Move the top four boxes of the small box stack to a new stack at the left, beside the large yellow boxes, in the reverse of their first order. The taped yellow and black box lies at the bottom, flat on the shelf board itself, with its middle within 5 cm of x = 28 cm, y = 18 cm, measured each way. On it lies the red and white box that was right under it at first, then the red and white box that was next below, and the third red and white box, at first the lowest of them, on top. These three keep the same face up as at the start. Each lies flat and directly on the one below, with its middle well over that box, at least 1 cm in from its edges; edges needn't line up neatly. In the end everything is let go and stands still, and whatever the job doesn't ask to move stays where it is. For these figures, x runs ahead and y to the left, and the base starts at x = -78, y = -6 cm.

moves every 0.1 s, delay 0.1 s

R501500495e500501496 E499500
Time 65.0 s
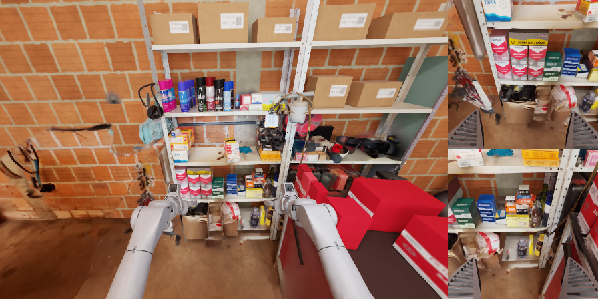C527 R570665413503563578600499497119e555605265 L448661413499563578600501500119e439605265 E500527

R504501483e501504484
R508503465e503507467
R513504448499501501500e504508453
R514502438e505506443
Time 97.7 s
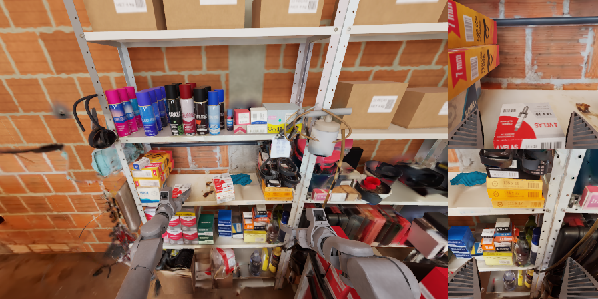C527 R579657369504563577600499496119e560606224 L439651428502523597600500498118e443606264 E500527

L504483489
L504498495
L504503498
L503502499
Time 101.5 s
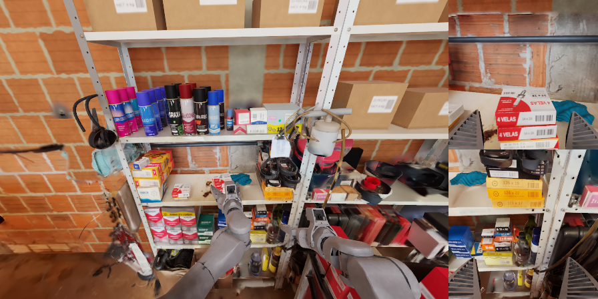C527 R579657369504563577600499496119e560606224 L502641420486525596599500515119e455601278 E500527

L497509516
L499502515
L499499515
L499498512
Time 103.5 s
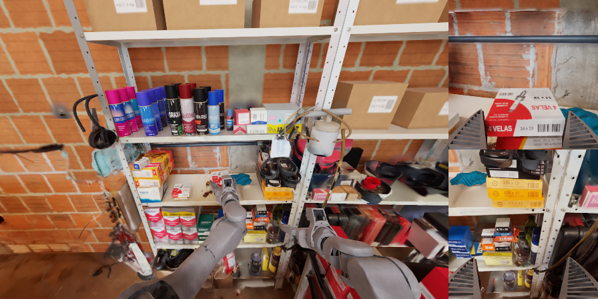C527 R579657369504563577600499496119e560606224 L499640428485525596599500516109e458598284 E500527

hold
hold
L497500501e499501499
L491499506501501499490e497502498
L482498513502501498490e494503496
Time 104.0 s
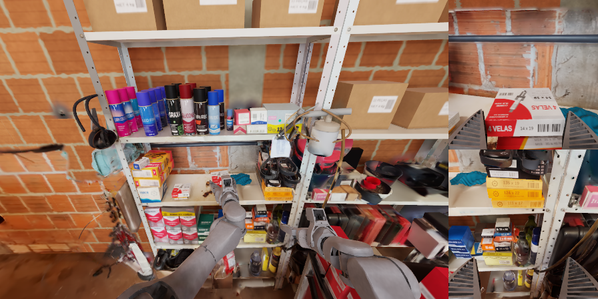C527 R579657369504563577600499496119e560606224 L497640429485525596599499515109e457599283 E500527

L472497517502502498490e492504493
L464500517502503499490e490506490
L457503515502503499490e489507487
L451507511502503499490e489507486
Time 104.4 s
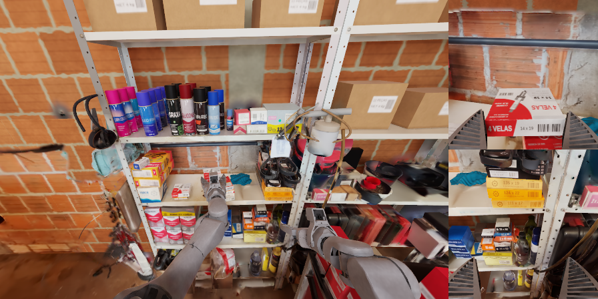C527 R579657369504563577600499496119e560606224 L482640437489522597599497512109e453601280 E500527

L447509506502504500490e488507484
L446514500501504501490e488507482
L446518494499504502490e489507482
L449521489498504502490e491506482
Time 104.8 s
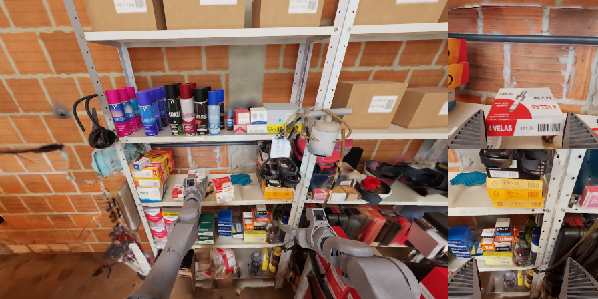C527 R579657369504563577600499496119e560606224 L458645438494521598600497507109e448603273 E500527

L455522485498504502490e493505483
L464520484498503501490e494504485
L474516486498502501490e496503489
L486510491e498502493
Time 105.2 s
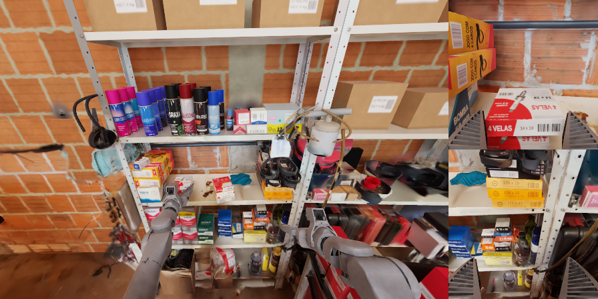C527 R579657369504563577600499496119e560606224 L441653432498525597600499503109e445605268 E500527

L496502496e499501497
hold
hold
hold
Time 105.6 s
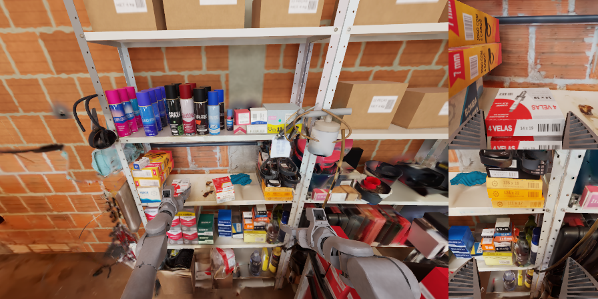C527 R579657369504563577600499496119e560606224 L440654431498525597600500502109e445605266 E500527

L501498501
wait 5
L501504500
L502508500
L501509499
L500506500
L499503500
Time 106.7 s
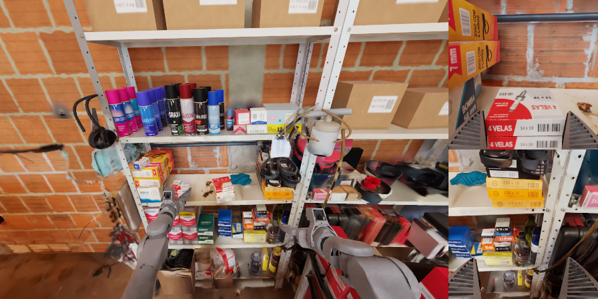C527 R579657369504563577600499496119e560606224 L441656430498524597600500502109e445605267 E500527

L499502501
L499501501499500500514
L499501500499500500512
L499501500500500500509
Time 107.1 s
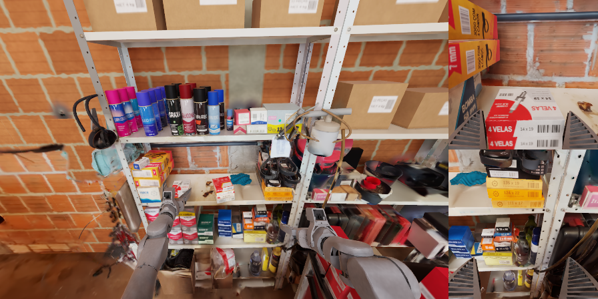C527 R579657369504563577600499496119e560606224 L440656431498524597600500502117e444605267 E500527

L500504499
L500503499
hold
hold
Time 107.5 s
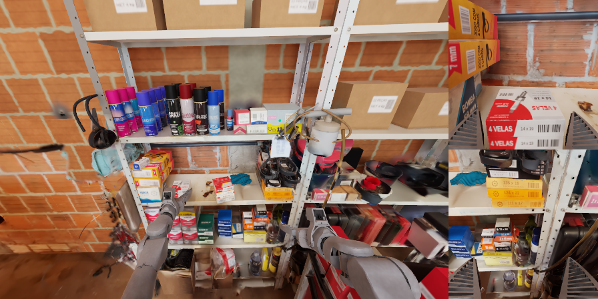C527 R579657369504563577600499496119e560606224 L441657431498524597600500502118e445606265 E500527

L500485486
L500470472
L502483476
L502501488
L502505497e496500498
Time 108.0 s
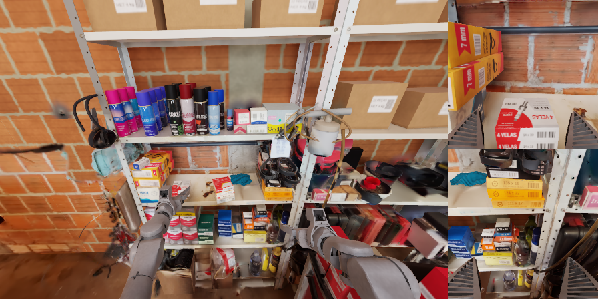C527 R579657369504563577600499496119e560606225 L440648424498524597600500502118e446607258 E500527

L501502499e495500500
L498503498
L499503498
L500502499
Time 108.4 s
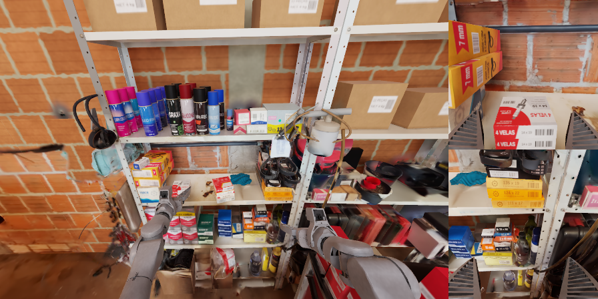C527 R579657369504563577600499496119e560606225 L441649424498524597600500502118e445607257 E500527

hold
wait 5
L504499502e500500502
L515495507501500499500e501499505
L529491512502499498500e503498511
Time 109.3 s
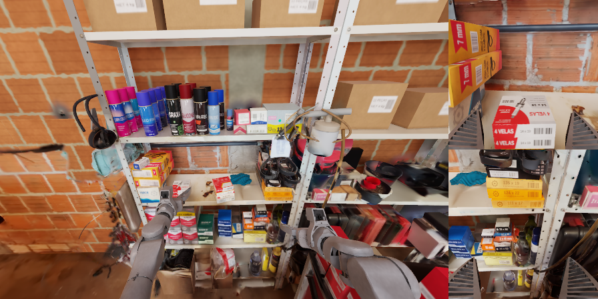C527 R579657369504563577600499496119e560606225 L443649424498524597600500502118e446607258 E500527

L542486515502498498500e506497515
L551483515503497498500e508496518
L558484512502497498500e510495521
L561486507502497498500e511495522
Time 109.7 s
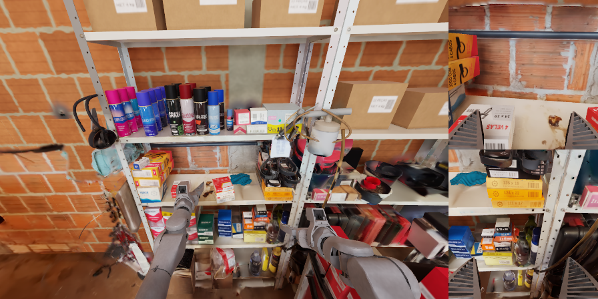C527 R579657369504563577600499496119e560606225 L465644429495522598600497505118e449606265 E500527

L561488501501496498500e512494522
L557492493500495500500e513493521
L551495488499496501500e513493519
L543499484499496501500e512494516
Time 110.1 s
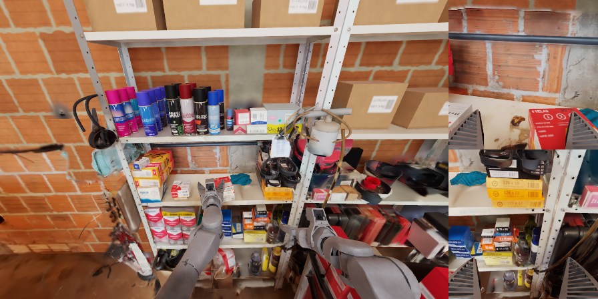C527 R579657369504563577600499496119e560606225 L490642426490523597599496511118e454604272 E500527

L535501482499496502500e511494514
L526501483499497503500e509495511
L517500487499497502500e506496508
L509500493e504497506
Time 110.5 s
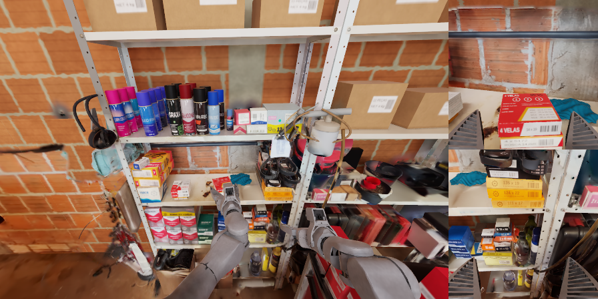C527 R579657369504563577600499496119e560606225 L502644418485525596599500516118e458602276 E500527

L503498499e501499503
L500498501
L499498501
L500498501
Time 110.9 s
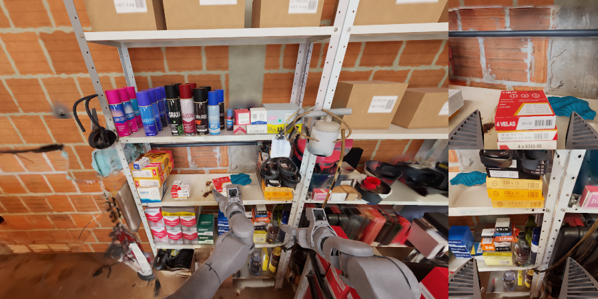C527 R579657369504563577600499496119e560606225 L503643418484525596599500517118e459601279 E500527

L500498501
L500498501
L500498501
L500498501
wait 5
L499510509
L497518516500499501500
L497518517
L498507517
L498501516
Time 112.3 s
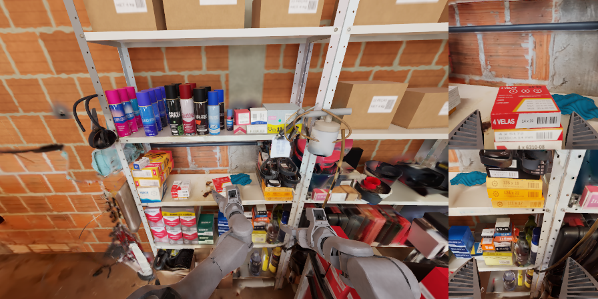C527 R579657369504563577600499496119e560606225 L502649424483524595598501517118e462598284 E500527

L498499511
L499500506
L499501504
L499502502500500500490
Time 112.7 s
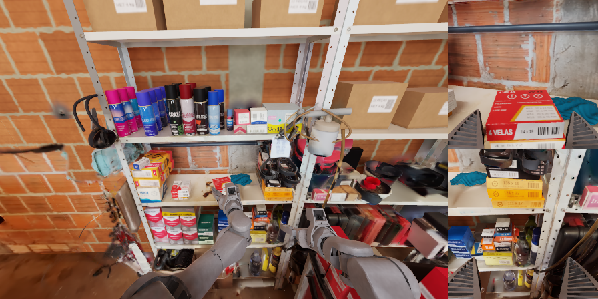C527 R579657369504563577600499496119e560606224 L502649427483524596598500517118e463595287 E500527

L500502501500500500490
L500502500499500500481
L500502500499500500481
L500502500500500500490
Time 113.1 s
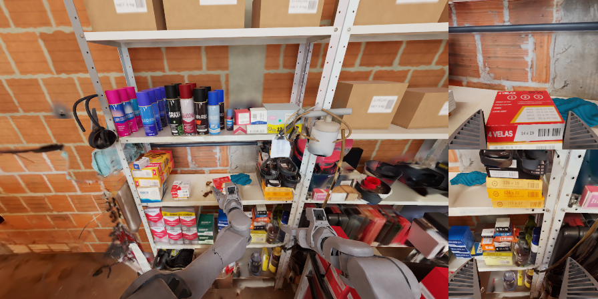C527 R579657369504563577600499496119e560606225 L502648427483524596598500517110e463595288 E500527

L499502499500500500490
L499498499499500500490
L498494500
L495491500
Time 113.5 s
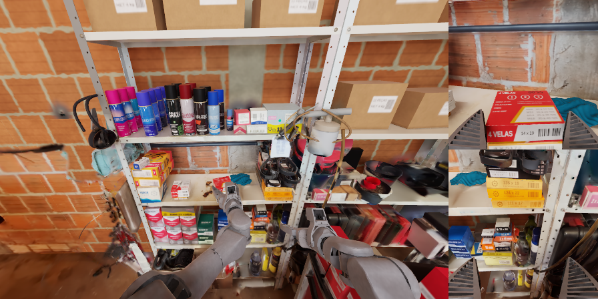C527 R579657369504563577600499496119e560606225 L502647428483525595599500517110e462596287 E500527

L492491500
L494495499
L497499499
hold
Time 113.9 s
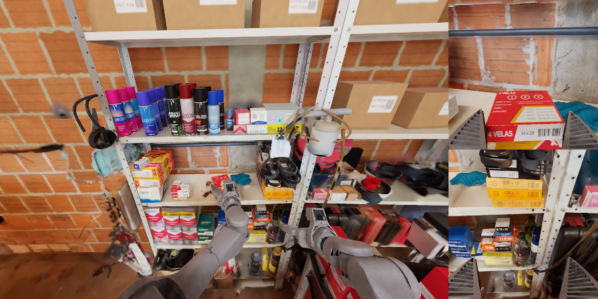C527 R579657369504563577600499496119e560606224 L500645427483525595599500517110e460597286 E500527

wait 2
L499499502e500500500
L496498506501501499490e498501498
L492495511502503498490e494503495
L485493515502505498490e490506492
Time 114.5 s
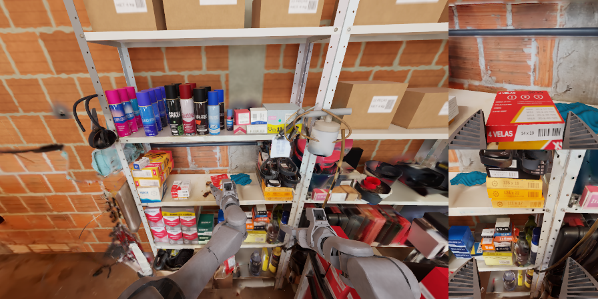C527 R579657369504563577600499496119e560606224 L498645430485524596599498516110e459598284 E500527

L478491518502506498490e488507489
L470493517502506498490e487508487
L462495515502506499490e486508485
L454497511502505500490e485508483
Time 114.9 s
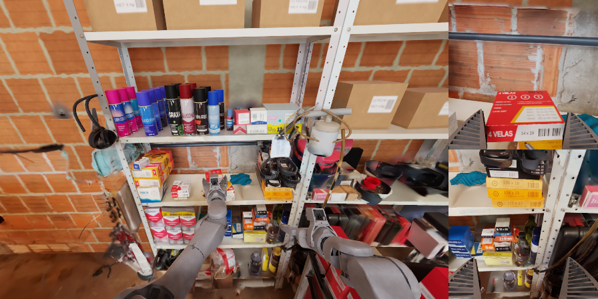C527 R579657369504563577600499496119e560606224 L484641438494521597600495507110e454601279 E500527

L448499505501505501490e485508481
L445502499500505502490e485508479
L443506493499505502490e486507479
L445509488498504503490e488506480
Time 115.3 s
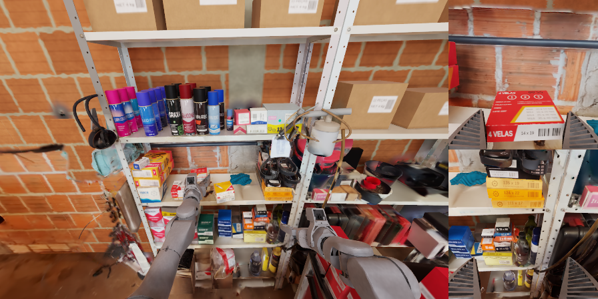C527 R579657369504563577600499496119e560606224 L461641438500521598600496501110e448604272 E500527

L449510485498503503490e490505482
L458510485498503503490e492504485
L468508487498502502490e494503488
L482504492e496502493
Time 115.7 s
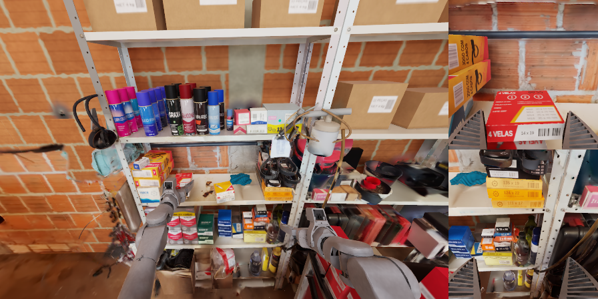C527 R579657369504563577600499496119e560606225 L442645432503524597600499498110e444605266 E500527

L494501496e498501497
hold
hold
hold
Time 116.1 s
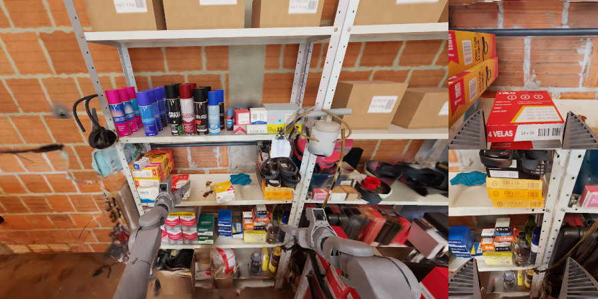C527 R579657369504563577600499496119e560606225 L440646431503524597600500497110e443606265 E500527

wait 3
L501505500499501501490
L501510500
L501510500
L502504501
hold
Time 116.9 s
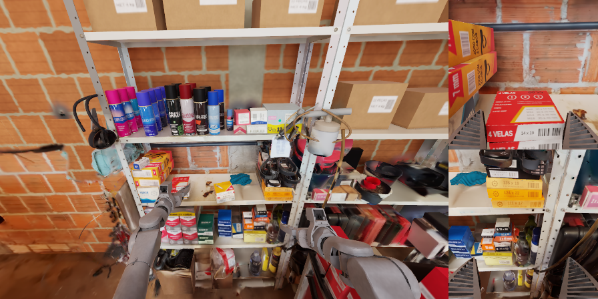C527 R579657369504563577600499496119e560606225 L440649431503525597600500496109e443605265 E500527

hold
L501500501501500500514
L501500501501500500511
L500500501500500500509
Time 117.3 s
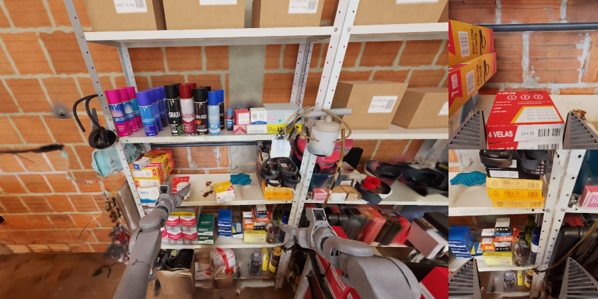C527 R579657369504563577600499496119e560606225 L441649431503524597600501496117e443605265 E500527

hold
hold
hold
hold
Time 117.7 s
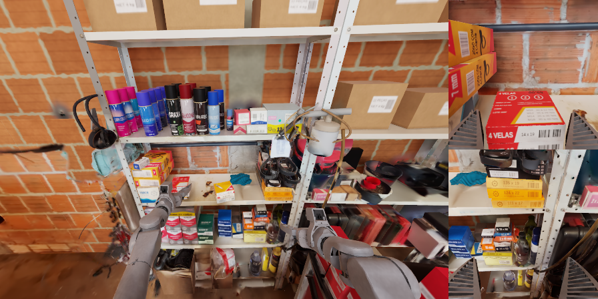C527 R579657369504563577600499496119e560606225 L441649431503525597600501496118e443606264 E500527

L500487493
L500474486
L501483488
L501498493
L502503497
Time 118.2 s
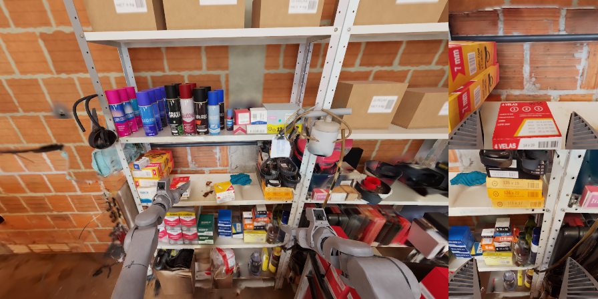C527 R579657369504563577600499496119e560606225 L440641428503524597600501497118e444607261 E500527

L502502498
L501502499
L501502499
L501502499
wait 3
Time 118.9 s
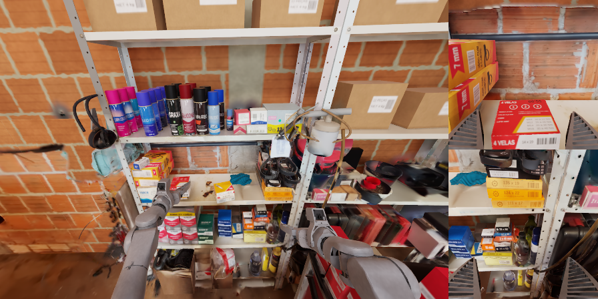C527 R579657369504563577600499496119e560606225 L440642428503525597600501496118e444607258 E500527

hold
L500500494e500501493
L502499477e503504477
L503496459e506506458
L504495448e507505447
L503494449e507502449
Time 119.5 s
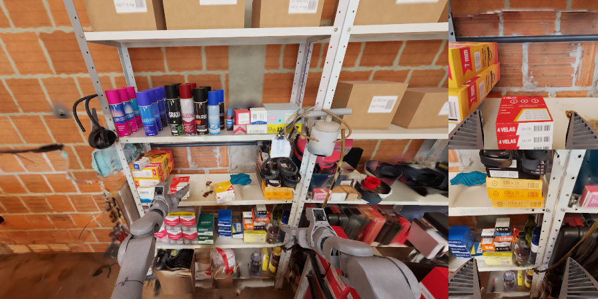C527 R579657369504563577600499496119e560606225 L441639415503524597600501496118e445608248 E500527

L502495463e505500463
L501499482e502499483
L501500495
hold
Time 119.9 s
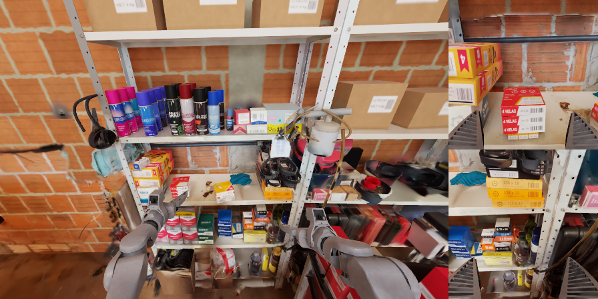C527 R579657369504563577600499496119e560606225 L441639405503525597600501496118e447608237 E500527

L502498501
L502498501
hold
hold
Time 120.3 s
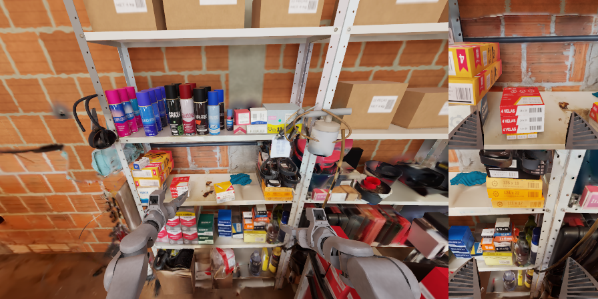C527 R579657369504563577600499496119e560606225 L442638405503525597600501496118e447608237 E500527

hold
hold
hold
hold
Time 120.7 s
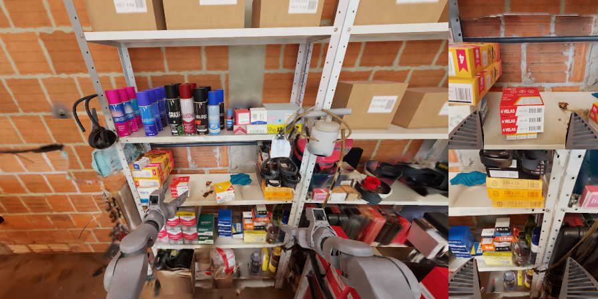C527 R579657369504563577600499496119e560606225 L442638405503525597600501496118e447608237 E500527

hold
hold
hold
hold
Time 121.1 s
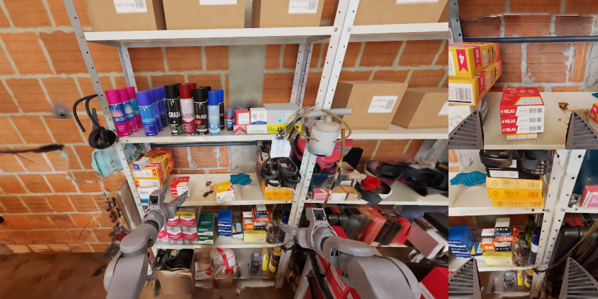C527 R579657369504563577600499496119e560606225 L442638405503525597600501496118e447608237 E500527

hold
hold
hold
hold
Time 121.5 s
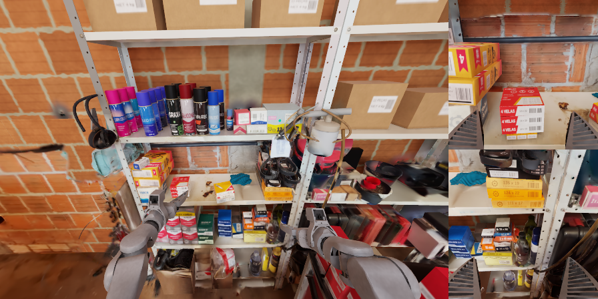C527 R579657369504563577600499496119e560606225 L442638405503525597600501496118e447608237 E500527

done
